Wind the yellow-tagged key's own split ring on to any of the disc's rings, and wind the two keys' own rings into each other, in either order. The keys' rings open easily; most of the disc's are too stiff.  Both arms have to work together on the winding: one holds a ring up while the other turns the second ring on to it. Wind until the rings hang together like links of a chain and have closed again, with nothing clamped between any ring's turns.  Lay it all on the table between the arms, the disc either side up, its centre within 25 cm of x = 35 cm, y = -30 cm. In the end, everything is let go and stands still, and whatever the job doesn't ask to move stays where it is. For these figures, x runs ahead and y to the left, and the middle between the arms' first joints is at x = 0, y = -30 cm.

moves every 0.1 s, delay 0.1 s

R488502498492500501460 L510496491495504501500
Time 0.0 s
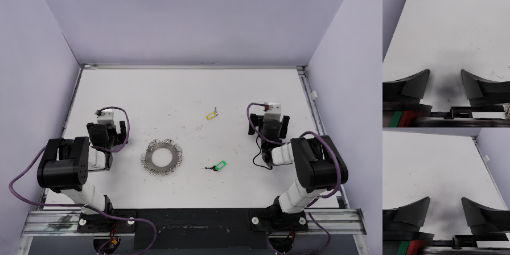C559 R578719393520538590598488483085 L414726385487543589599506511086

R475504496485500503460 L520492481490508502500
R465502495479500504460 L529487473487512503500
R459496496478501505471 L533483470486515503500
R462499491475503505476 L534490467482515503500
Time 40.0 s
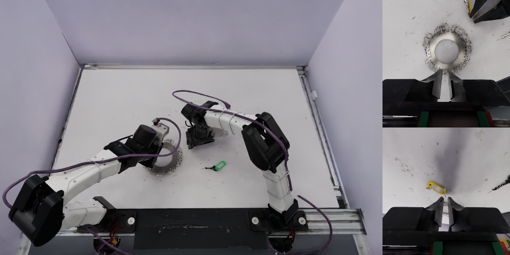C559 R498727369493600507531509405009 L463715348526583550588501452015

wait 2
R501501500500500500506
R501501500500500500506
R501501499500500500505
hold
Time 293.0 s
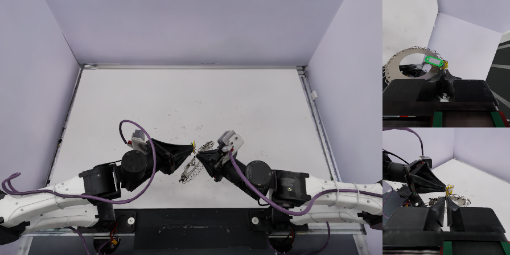C559 R504657327424513564565508575002 L498656331565524572500405532003

R496504501498499498499
R497506500
R498506500
R498505500
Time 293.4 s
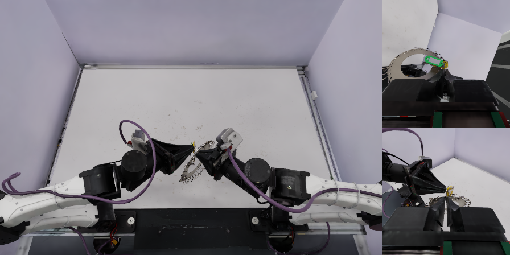C559 R503656327424514563565509576002 L498656331565524572500405532003

R498505500
R498505500
R498505499
R499504499
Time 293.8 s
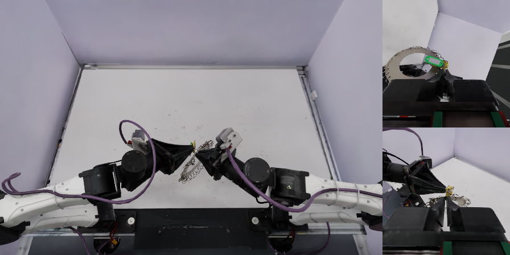C559 R503657328424515563565509576002 L498656331565524572500405532003

R499503499
R499503499
R499502499
hold
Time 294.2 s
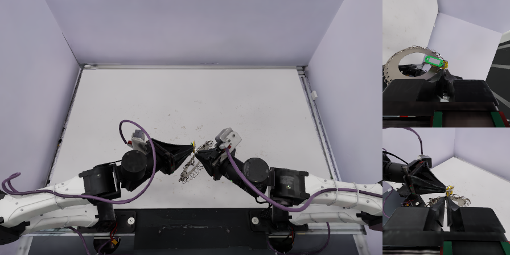C559 R503657328424515563565509576002 L498656331565524572500405532003

R500502500
hold
hold
hold
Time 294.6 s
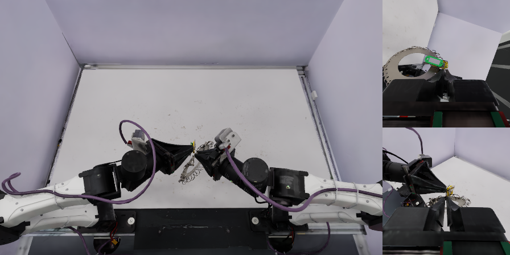C559 R503658327424516563565509576002 L498656331565524572500405532003

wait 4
R501500501
R500500501
R500499501
R500499501
R500498502
R499498502
R499497502
R499496502
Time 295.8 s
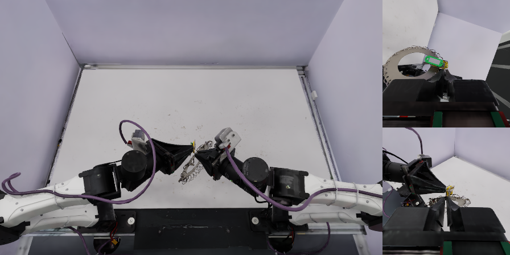C559 R503658328424516563565509576002 L498656331565524572499405532003

R499496502
R499496502
R499496501
R499496501
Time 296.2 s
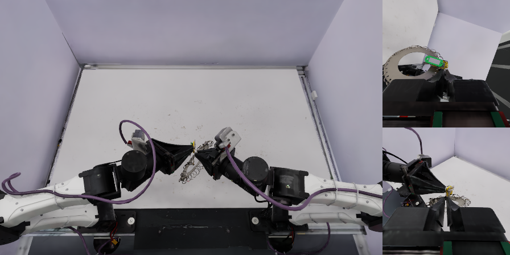C559 R503658328424516563564509576002 L498656331565524572499405532003

R499496501
R499495501
R500494500
R500494500
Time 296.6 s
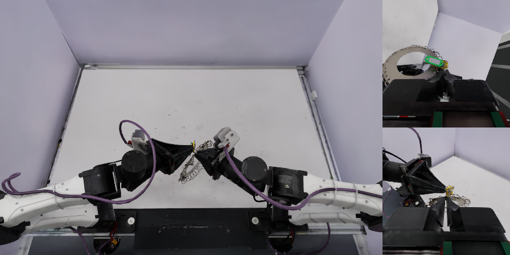C559 R502658328424516563565509576002 L498656331565524572499405532003

R501496500
R500496500
R500497500
R500497500
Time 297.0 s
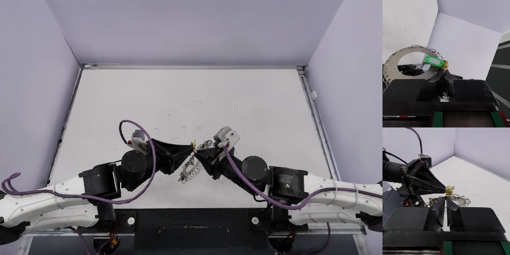C559 R502657328424516563565509576002 L498656331565524572499405532003

R500497500
R500497500
R500498500
R500497500
R500498500
R500498500
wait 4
R500498501
R500497501
R500497500
R499497500
R499498500
hold
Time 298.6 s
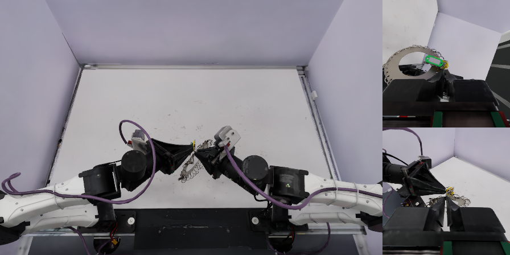C559 R502657328424516563565509576002 L498655331565524572499405532003

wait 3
R499499501500498501499
R499499501
R499498501500496501499
R500498501500495502499
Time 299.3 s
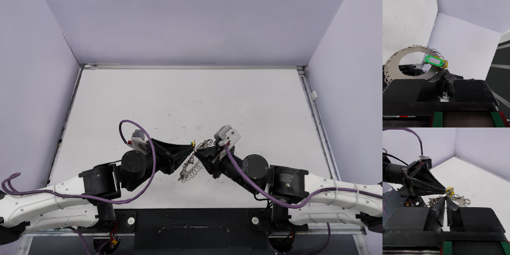C559 R502657329423516562564509577002 L498655331565523572499405532003

R500498501500494502499
R501499500500493503499
R502500500501493503499 L501502499
R502501500501493503499 L501503498
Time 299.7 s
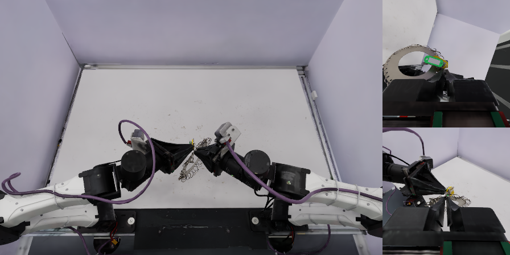C559 R502656329420516558560511579002 L498655332565522573498405531003

R502502500501493503499 L501504498
R501504500501493503499 L501505499
R500504501501493503499 L500505499
R500504501501493503499 L500505499
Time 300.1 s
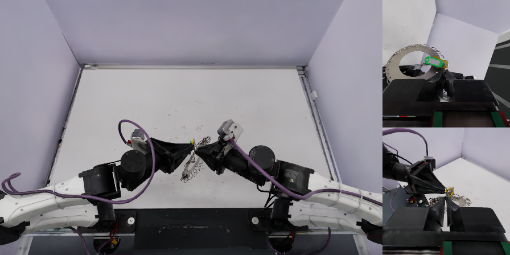C559 R503655329416514552553512584002 L498654332565522573497405531003

R501504502501493503499 L500505499
R501504502501493503499 L500505499
R501504502501493504499 L500504499
R501503502502496503499 L501503499
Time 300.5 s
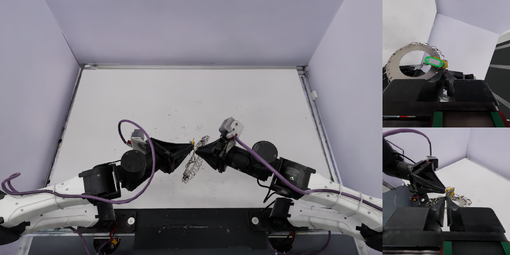C559 R503656330412513546547514587002 L498655332565522573498405531003

R501503502502498503499 L501503499
R501502502502500502499 L501502499
R502501502502500502499
R502501502502501502499
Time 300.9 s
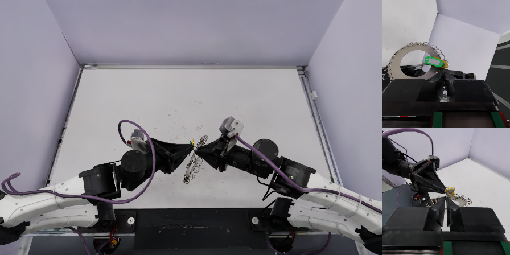C559 R503656330410513543544515588002 L498655332564523573499405531003

R501501502
R501500502
R501500503
R501500503
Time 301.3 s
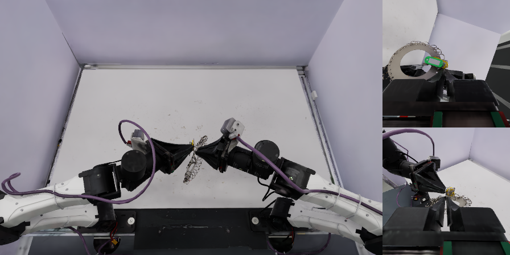C559 R503657330410510542543514589002 L498655332565523573499405532003

R501500502
R501500502
R501500502
R501500502
R501500502
R501500502
R501500502
R501500502
R501500503
R501500503
R501500502
R501500502
R501500502499501498499
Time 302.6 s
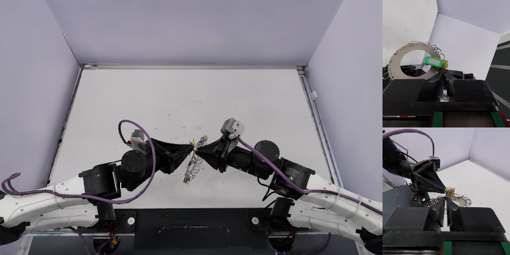C559 R503657330410510543544514589002 L498655332565523573499405532003

R500500502498500496499
R500500503497499494499
R499499503496499492499
R499499502495499490499
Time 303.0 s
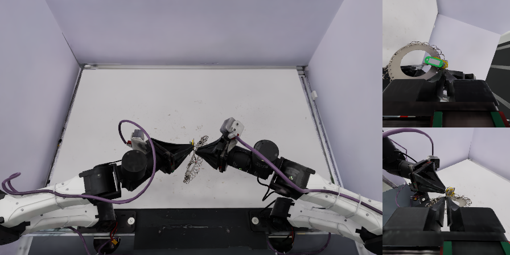C559 R503657330411512543545514588002 L498656332564523573499405532003

R499499502495498490499 L501500498
R500500501495498490499 L502500497
R500500501495497490499 L502500497
R500500500496497493499 L502500497
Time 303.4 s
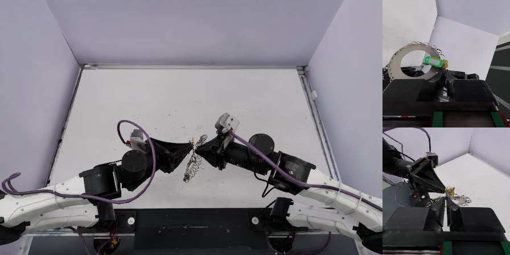C559 R502656331412521543546514588002 L497655333563523574498405531003

R500500500497497495499 L502500496
R500500500498498497499 L503500496
R500500500499498497499 L503500496499503499498
R500500500499498497499 L503500496
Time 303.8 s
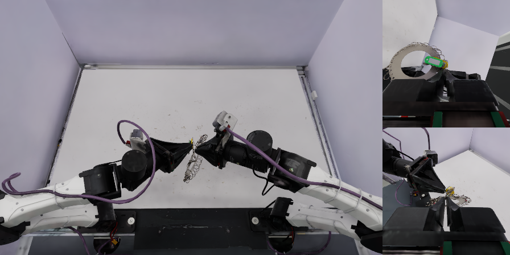C559 R502656331413525542546514588002 L497655333563523575498405531003

R500500500499498498499 L502500496
L502500496
L502500496
L502500496
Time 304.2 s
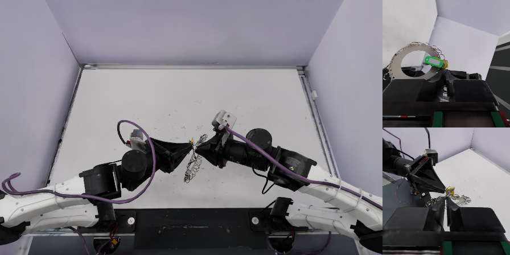C559 R502656331412526541545514588002 L497655333563523574498405531003

L502500496
L502500496
L502500497
L502500497
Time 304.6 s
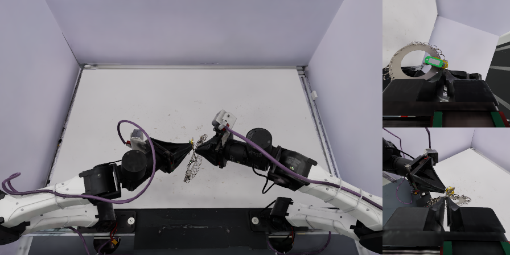C559 R502656331412527540545514588002 L497655333563523574498405531003

R499500500 L502501497
R498501501 L502500497
R498501501 L502500497
R497501501 L502500497
R497501501 L502500497
R497501501 L502500497
R497501502 L502499497
R496501502 L502499496
R496501501 L503499496
